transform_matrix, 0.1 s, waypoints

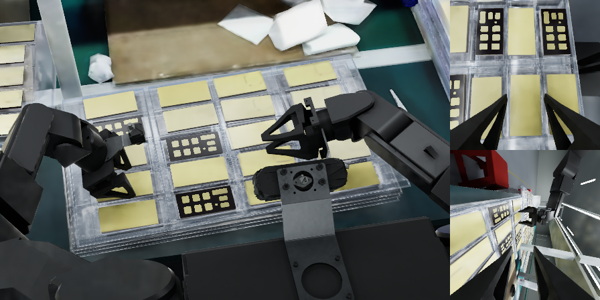R 471 -59 128, -1 97 -26, 0 26 97, 35. L 498 198 37, 1 -53 -85, -100 -3 1, 62. Camera -355 150 1170, 62 -10 -78, -16 -99 0
right matrix: -1.000 0.004 -0.014 0.471 -0.012 0.261 0.965 -0.059 0.007 0.965 -0.261 0.128; gripper: 0.035
left matrix: 0.029 -1.000 0.011 0.498 -0.846 -0.030 -0.533 0.198 0.533 0.006 -0.846 0.037; gripper: 0.062

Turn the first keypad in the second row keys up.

right matrix: -1.000 -0.008 -0.008 0.471 -0.010 0.255 0.967 -0.059 -0.006 0.967 -0.256 0.128; gripper: 0.036
left matrix: 0.031 -0.999 0.008 0.498 -0.861 -0.031 -0.508 0.203 0.508 0.008 -0.861 0.035
